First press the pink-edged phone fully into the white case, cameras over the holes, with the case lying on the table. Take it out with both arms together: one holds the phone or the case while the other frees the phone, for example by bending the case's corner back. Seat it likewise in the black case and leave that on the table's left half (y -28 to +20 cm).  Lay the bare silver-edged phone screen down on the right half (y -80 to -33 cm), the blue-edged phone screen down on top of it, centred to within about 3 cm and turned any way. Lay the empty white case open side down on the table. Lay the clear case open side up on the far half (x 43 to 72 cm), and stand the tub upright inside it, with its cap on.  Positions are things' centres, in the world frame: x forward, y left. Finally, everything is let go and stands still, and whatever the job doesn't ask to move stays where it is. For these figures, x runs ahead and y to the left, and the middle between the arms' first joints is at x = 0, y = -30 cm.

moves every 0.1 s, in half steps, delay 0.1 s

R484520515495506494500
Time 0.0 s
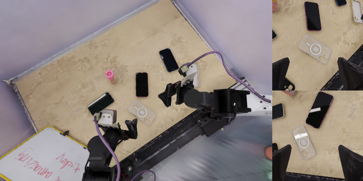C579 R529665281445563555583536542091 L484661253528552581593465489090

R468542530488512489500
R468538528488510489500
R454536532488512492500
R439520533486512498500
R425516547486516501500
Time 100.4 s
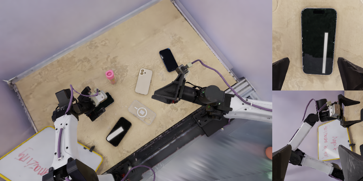C579 R513646275405501531500600500090 L442703272541583537560505420090

L517528499498504488500
L519528498498504488500
L519522498497504490500
L518518496497504490500
L519516495497504490500
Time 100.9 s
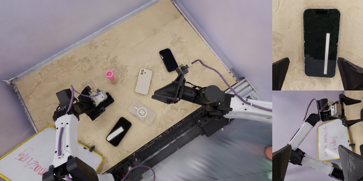C579 R513646275405501531500600500090 L442704273541583538560507420090

L519516495496504488500
L519516495496504488500
L518514494497504490500
L513506494499504493500
L510498497
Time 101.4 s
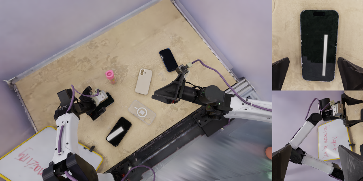C579 R513646275405501531500600500090 L443706273544582537559504419090

L508498497
L503498498
L502498496
L500498497
hold
hold
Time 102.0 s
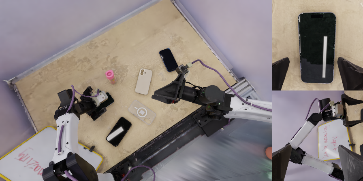C579 R513646275405501531500600500090 L444706272546581536558503419090

hold
hold
hold
R486510518 L500510497497500500500
R472522535 L502520496493500498500
R458532556 L503524495492500496500
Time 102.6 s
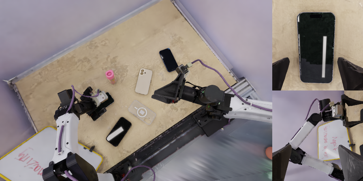C579 R512648278405501532501600499090 L444706272546581536558503419090

R453532560501494504500 L503528495490500497500
R459510551503490510500 L502526496492500496500
R460484547508488519500 L502520499
R456472548510486523500 L500516500
R455470546510488523500 L500514500
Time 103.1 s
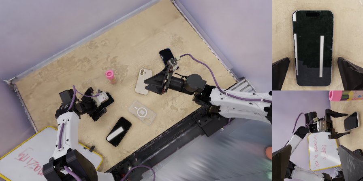C579 R505662290406511533510599495090 L445709271548581533558499419090

R445476544511488520500 L500512500
R436478535511488520500 L500512500
R440474527509490518500 L502514499
R461472515508492517500 L502512499
R482464504507496515500 L502512499
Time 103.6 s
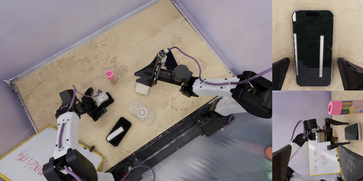C579 R494667300405508529507600496090 L445710271548581533558499419090

R493460498508496514500 L498510501
R494464499507498512500 L498506504
R494468499506498511500 L497502505498500501468
R494470499505498509500 L497500505498500501468
R494474499503498508500 L497500505500500500476
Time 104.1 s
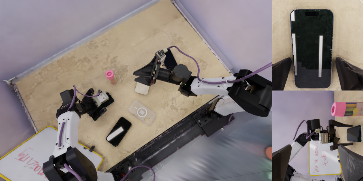C579 R494664300404504529503600498090 L445711271548581533558498419077

R496482498502498506500 L497500505498498501487
R499490498 L497500505498498501487
R499496498 L497500505498498501487
L495500504
L495500504
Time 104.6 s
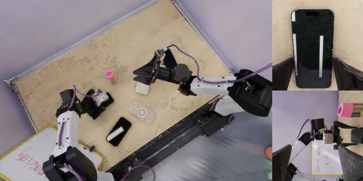C579 R493662300404500528500600499090 L445711271548581532558498419071

L497492502
L497484502
L497462502
L495440504
L505428496502494493490
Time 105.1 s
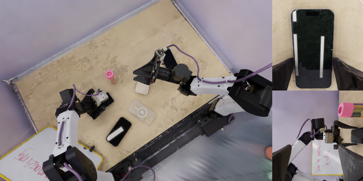C579 R493661300404500528500600499090 L445710271548582531559496419071

L511424488502488486490
L528420468500480474490
L542410456503474465490
L551406445504470456490
L560414434503468452490
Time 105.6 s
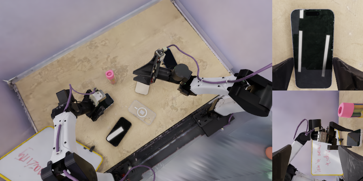C579 R493661300404500528500600499090 L447703267553579531565487425071

L565424433500468449490
L569428435501468446490
L571428438501468446490
L571426441502466445490
L573424444503466446490
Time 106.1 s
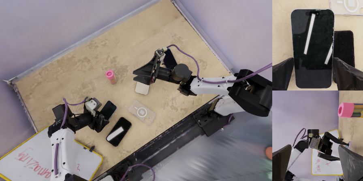C579 R493661300404500528500600499090 L456695254564566539572465441071

L574424449503466446490
L576422458503466446490
L578422466506468447490
L577418485506466447490
L577414497506466447490
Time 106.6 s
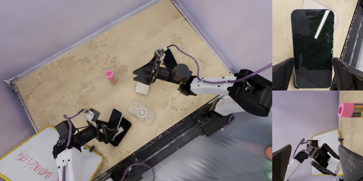C579 R493661300404500528500600499090 L468687243570551549571442460071

L573412524506468447490
L570410544508470445490
L561414564508470445490
L549416578508470445490
L535412589509468447490
